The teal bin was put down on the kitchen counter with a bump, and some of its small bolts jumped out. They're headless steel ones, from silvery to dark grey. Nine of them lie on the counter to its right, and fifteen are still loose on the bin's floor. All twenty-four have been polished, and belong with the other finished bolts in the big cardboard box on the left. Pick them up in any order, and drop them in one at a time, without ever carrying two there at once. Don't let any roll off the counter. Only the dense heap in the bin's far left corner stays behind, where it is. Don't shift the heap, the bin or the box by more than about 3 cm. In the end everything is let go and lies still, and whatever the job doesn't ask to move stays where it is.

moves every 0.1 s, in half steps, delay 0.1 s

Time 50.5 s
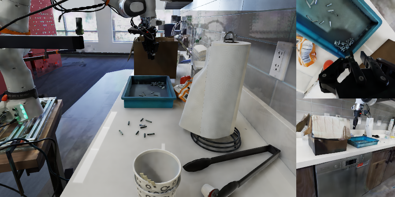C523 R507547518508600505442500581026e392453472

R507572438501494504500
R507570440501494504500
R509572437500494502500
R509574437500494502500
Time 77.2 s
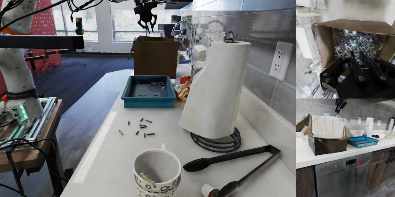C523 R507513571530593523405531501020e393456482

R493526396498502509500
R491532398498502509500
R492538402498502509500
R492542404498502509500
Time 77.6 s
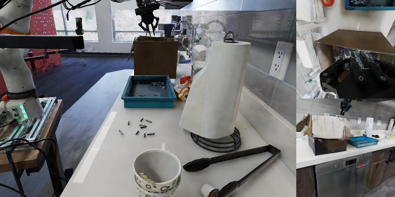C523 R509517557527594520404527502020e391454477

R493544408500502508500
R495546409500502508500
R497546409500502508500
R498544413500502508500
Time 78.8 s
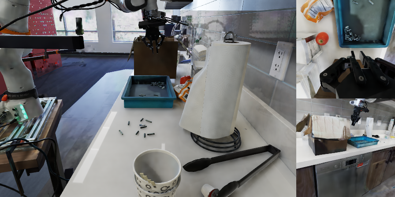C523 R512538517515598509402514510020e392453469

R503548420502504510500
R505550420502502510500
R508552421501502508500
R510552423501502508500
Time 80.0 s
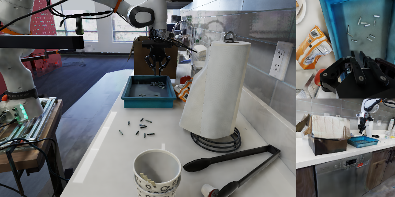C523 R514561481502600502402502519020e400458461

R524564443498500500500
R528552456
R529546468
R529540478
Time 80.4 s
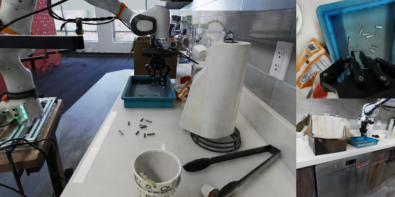C523 R514570472499600500402499521020e404461459

R528536485501496496500
R526532487
R526528489
R526524489501498494500
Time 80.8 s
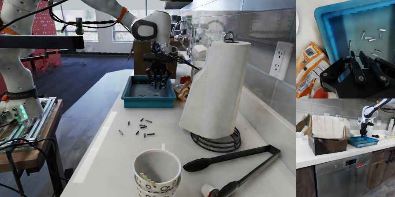C523 R515575470498600500402498521020e406463459

R526522487501498494500
R524522487501498494500
R524522487
R523516492501498494500
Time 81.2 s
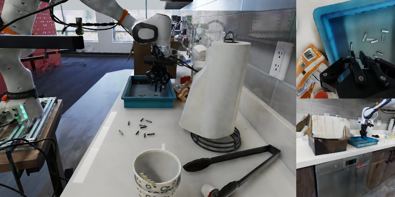C523 R515577469498600500402498521020e407464459

R523512494501498494500
R523508494501498494500
R523504494501498494500
R524504496501498494500
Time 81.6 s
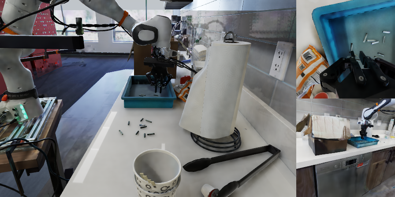C523 R515579469497600499402498521020e407464459

R524504496501498494500
R520506496
R513506495
R506504499
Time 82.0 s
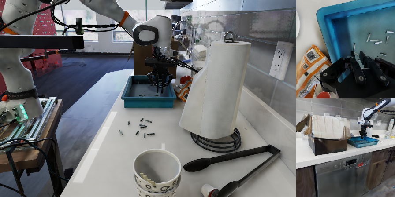C523 R517579468500600499402500521020e408465459

hold
hold
R498496500
R498496500
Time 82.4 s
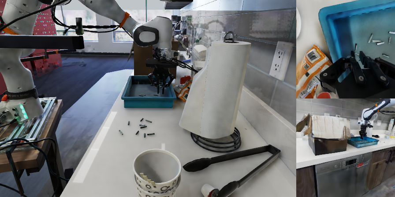C523 R518579468500600500402500520020e409466458

R496498501
R496498501
R496498501
R496498501
R496498501
R496498501
R493512493
R490522488
R489530484
R489534484
R491532485
R494530491
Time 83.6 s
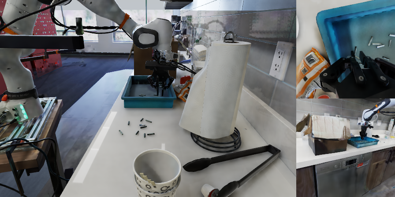C523 R517582466500600500402500520020e409466458

R497528494
R498528498
R498526498
R498526498
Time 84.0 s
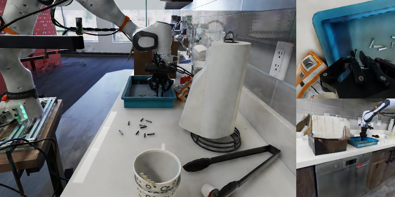C523 R517585465500600500402500520020e410467457

R498520498
R497514496
R499510496
R499508496
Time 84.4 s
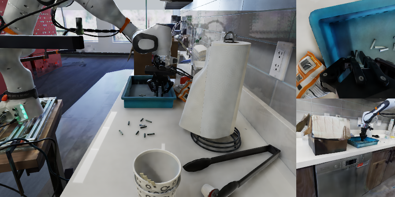C523 R517587465500600500402500520020e410468457

R499508496
R497508496
R498508498
R498506498
hold
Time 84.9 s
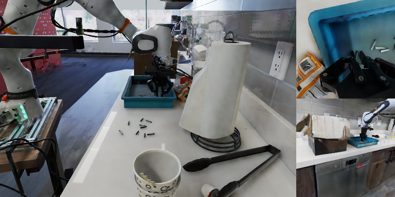C523 R517587465500600500402500520020e410468457

hold
hold
R500502500500500500480
R498500500500500500480
R498500500500500500484
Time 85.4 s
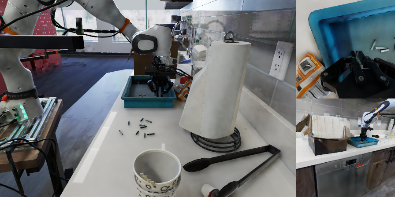C523 R517587465500600500402500520012e410468457

R498500500500500500494
R498482500
R498464500
R495430519
R493396536502504500496
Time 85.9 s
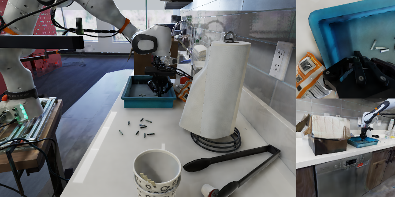C523 R517587465501600500402501520005e410467457

R487370570504510499496
R477358596506516499496
R472362619508522499496
R465372631510526498496
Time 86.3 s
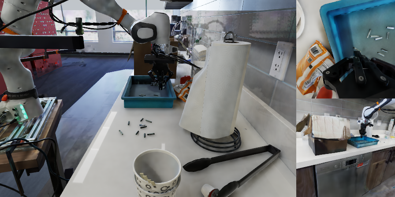C523 R518573473505600501403504523005e405462460

R460386634512530498496
R458396632514532497496
R456402632514534497496
R458404632516536499496
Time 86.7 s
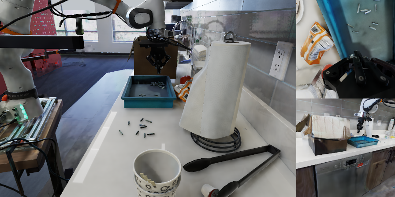C523 R517557492510599504406508534005e399457464

R458404632518538499496
R458404632518540497496
R460404632518540497496
R464404633520540496496
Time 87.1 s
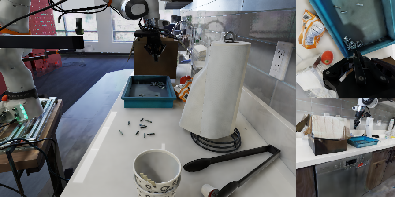C523 R513546512515598509414508550005e393453468

R467404637522540496496
R473404637522540496496
R477402637524538496496
R479402638524538496496
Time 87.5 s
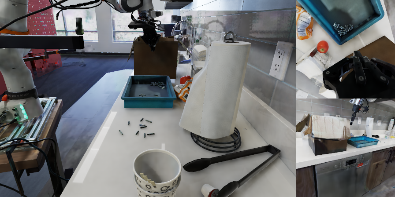C523 R509534531521597514424507565005e388451472

R481402638522536496496
R483402637522536498496
R485414625518530499496
R490428610516526499496
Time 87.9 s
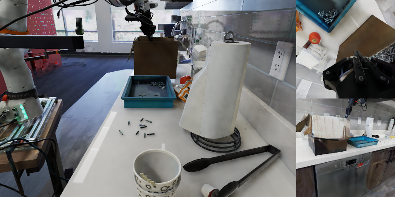C523 R506522551527594521436501577005e386450476

R495446593512524500496
R499462590511522502496
R501472589511518502496
R502478585509516502496
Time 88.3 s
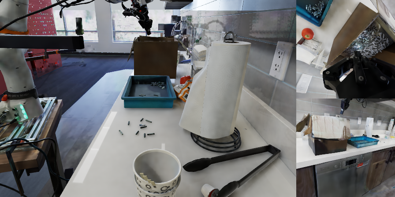C523 R504514565531592524444498583005e386451479

R504482575509514502496
R504484564507512503496
R506486552507510503496
R506486544504510501496
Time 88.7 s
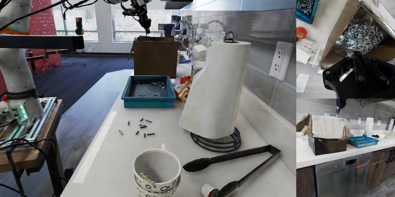C523 R503513574532591525448495585005e388453483

R505486538504508501496
R505486536504508501496
R504488534504506501496
R504488532502506502496
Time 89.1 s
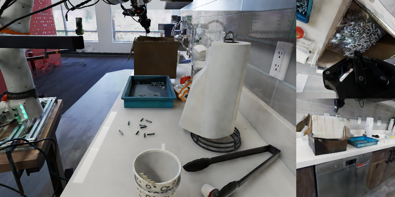C523 R502513579533591526450494586005e389454484

R504488532502506502496
R505488528503506504496
R504488522503506504496
R505490513503506504496
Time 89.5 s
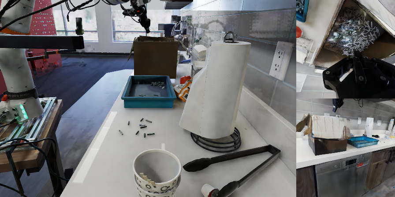C523 R502513582533590526450493587005e389455486

R504490509501506504496
R501490508
R501488508
R501490506
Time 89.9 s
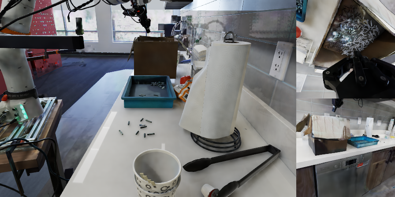C523 R503512582534590527452492587005e390456486

R499494504
hold
hold
hold
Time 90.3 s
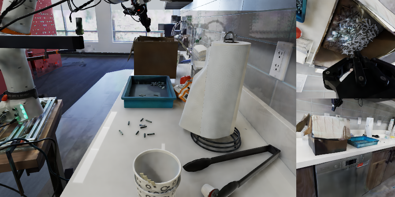C523 R503511583533591526453492588005e391457487

hold
hold
hold
hold
R498500490500502502521
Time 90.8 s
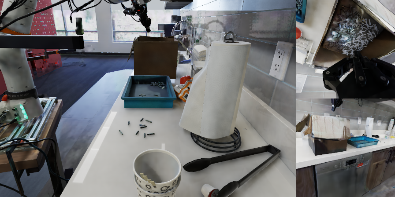C523 R503511583533591526453492588005e391457487

R499500482501506504521
R502500455501510508519
R505498428500514510510
R504498404500516510500
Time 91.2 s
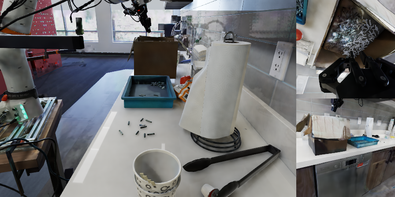C523 R503512581532592525455491589026e391457486

R500498390502518512500
R490500392502516512500
R484512391503516514500
R478522392503516514500
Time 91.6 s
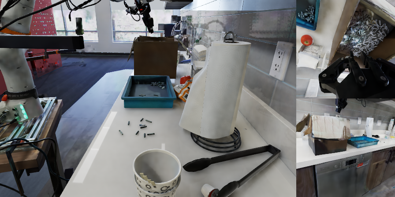C523 R507512569530593522464490593026e391455483

R477526399502516512500
R477538400500516512500
R478548402500518512500
R477550411503518514500
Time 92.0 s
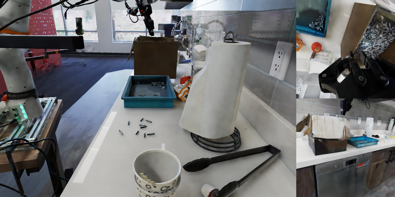C523 R508516555526595519472489595026e389453479

R479556412503520514500
R481556412504522511500
R483554418504522511500
R483554418504522509500
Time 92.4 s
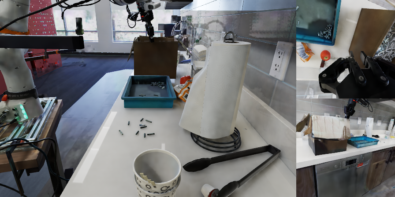C523 R508525544521597515482489598026e389452476

R486554417504522509500
R488552423503522507500
R490552423503524507500
R490554423503524507500
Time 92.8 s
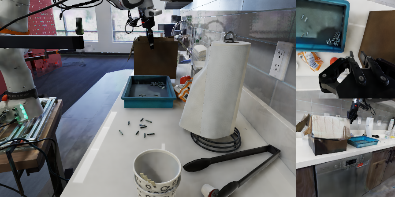C523 R508534532516598511492490599026e389452474

R492554426503524507500
R494556426503524506500
R496560425503524506500
R499560429505524505500
